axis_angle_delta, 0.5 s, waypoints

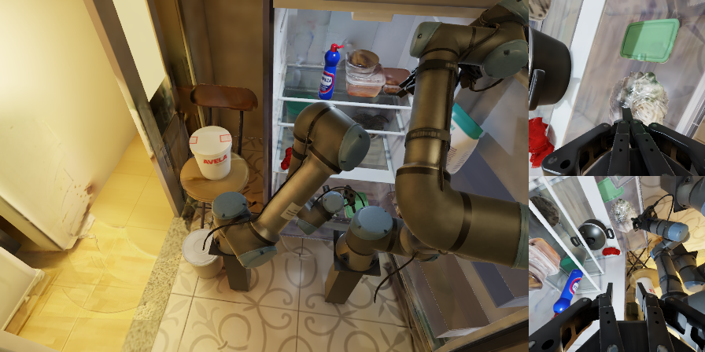R 298 -271 859, 21 47 -86, -95 29 -7, 36. L 292 -142 273, 62 -7 -78, -74 -36 -56, 0. Camera -538 38 1384, 64 9 -77, 14 -99 0

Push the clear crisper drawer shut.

right position: 0.0 0.0 0.0
left position: -7.7 10.4 -1.8; rotation: -0.20 0.16 0.97 36.1; gripper: 0.0
